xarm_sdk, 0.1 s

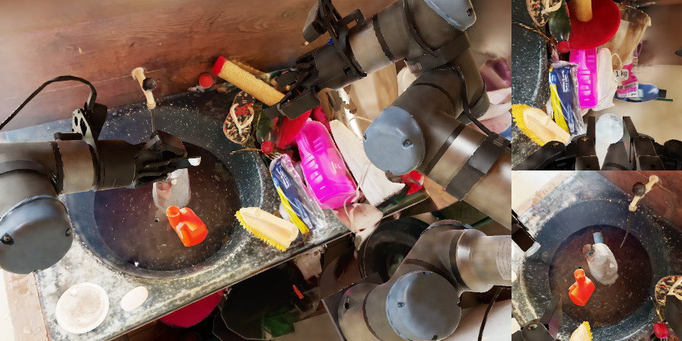R 429 -173 485, 28 51 -81, 74 -66 -16, 88. L 396 -6 417, 0 -93 -37, 1 -37 93, 26. Camera 105 131 982, 35 -37 -86, -42 -88 21
right.set_servo_cartesian([428.9, -173.2, 485.4, -168.9, -34.3, 42.0])
right.set_gripper_position(849)
left.set_servo_cartesian([396.1, -6.3, 416.8, 111.9, 0.4, 0.2])
left.set_gripper_position(253)

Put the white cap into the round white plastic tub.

right.set_servo_cartesian([423.2, -110.6, 459.8, -169.2, -44.0, 61.1])
right.set_gripper_position(850)
left.set_servo_cartesian([396.0, -6.3, 416.8, 111.8, 0.4, 0.2])
left.set_gripper_position(3)
